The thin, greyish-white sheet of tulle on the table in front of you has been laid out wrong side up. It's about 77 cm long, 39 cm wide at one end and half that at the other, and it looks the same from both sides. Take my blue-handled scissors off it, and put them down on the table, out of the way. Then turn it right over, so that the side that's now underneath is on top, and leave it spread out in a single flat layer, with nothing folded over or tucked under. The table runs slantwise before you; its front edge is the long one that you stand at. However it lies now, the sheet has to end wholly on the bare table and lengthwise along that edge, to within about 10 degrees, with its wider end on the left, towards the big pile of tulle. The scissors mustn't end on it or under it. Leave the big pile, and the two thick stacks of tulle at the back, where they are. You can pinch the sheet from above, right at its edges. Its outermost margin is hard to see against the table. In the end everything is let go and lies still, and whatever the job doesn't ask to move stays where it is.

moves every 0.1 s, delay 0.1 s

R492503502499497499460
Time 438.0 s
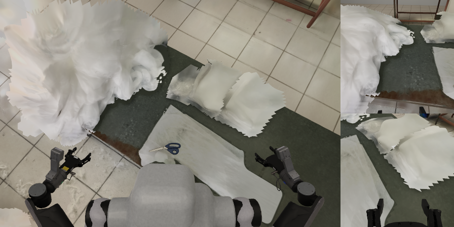C568 R608784319470559575592497539070e580758206 L395783319530557577593501463071e425757204

R485506504499495498460
R466513509497489496460e518484493
R451520512495483494477e527480495
R440524510493479494489
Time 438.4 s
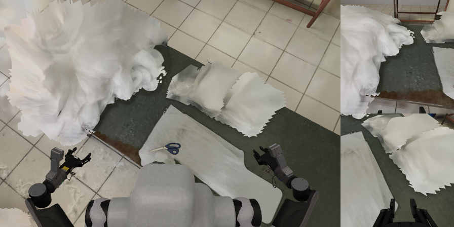C568 R599788322465563570587495548024e584756206 L395783319530557577593501463071e425757204

R442523512494480494500
R442522514495481494500
R442521515496481493500e536494528
R442520515496480494500e538495537
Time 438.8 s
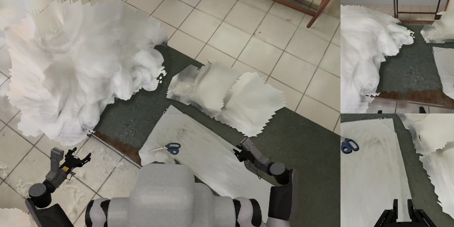C568 R576798326455572553571493570017e595753212 L395783319530557577593501463071e425757204

R442521513495480493500
R445521515495481493500
R444519516495480494500
R445519518496481493500
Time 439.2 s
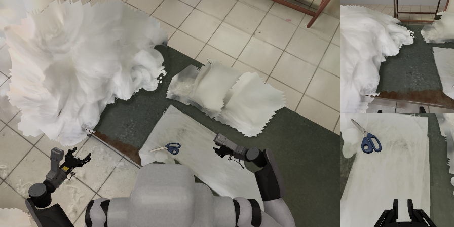C568 R553808330450580534549494587017e606754230 L395783319530557577593501463071e425757204

R445518519497481493500
R444517519496481494500
R444517521496481494500
R452513519498484496500
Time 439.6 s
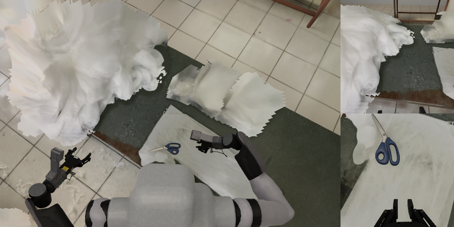C568 R532817335452587513523498597017e605759256 L395783319530557577593501463071e425757204

R460509516498488497500e482501551
R474506511499492497500e491495537
R485503509500494498500
R494501506
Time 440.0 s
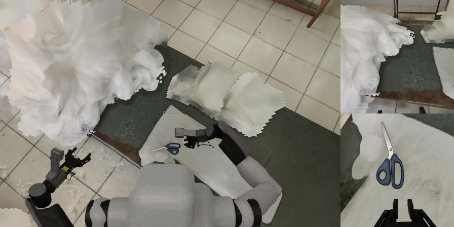C568 R518822339454589503508500600017e598761274 L395783319530557577593501463071e425757204

R497500503
hold
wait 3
R495502500500500499500
R490504500500500497500
